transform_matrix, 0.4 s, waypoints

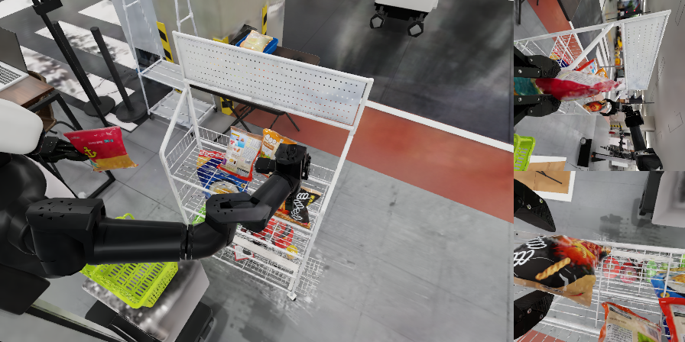R 538 -516 137, 9 -8 -99, 98 19 7, 87. L 303 191 272, 53 -83 -18, -84 -53 -3, 16. Camera -28 -662 1043, 54 29 -79, 47 -88 0
right matrix: -0.186 0.979 0.089 0.538 0.978 0.193 -0.075 -0.516 -0.091 0.073 -0.993 0.137; gripper: 0.087
left matrix: 0.068 -0.845 0.531 0.303 -0.167 -0.534 -0.829 0.191 0.984 -0.032 -0.177 0.272; gripper: 0.016

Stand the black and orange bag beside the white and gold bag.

right matrix: -0.196 0.978 0.076 0.527 0.980 0.199 -0.026 -0.517 -0.040 0.070 -0.997 0.150; gripper: 0.072
left matrix: 0.069 -0.844 0.531 0.303 -0.166 -0.535 -0.828 0.190 0.984 -0.031 -0.178 0.272; gripper: 0.000
